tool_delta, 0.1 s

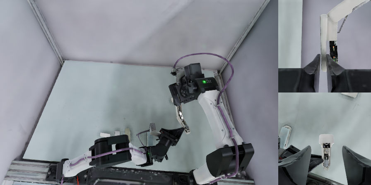R 217 709 415, -16 89 43, 92 -2 39, 56. L 233 825 309, 54 -1 84, -1 -100 -1, 9. Camera 938, 2 84 54, 100 -2 0

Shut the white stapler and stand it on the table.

R508499510500506499501 L500500500500500500491
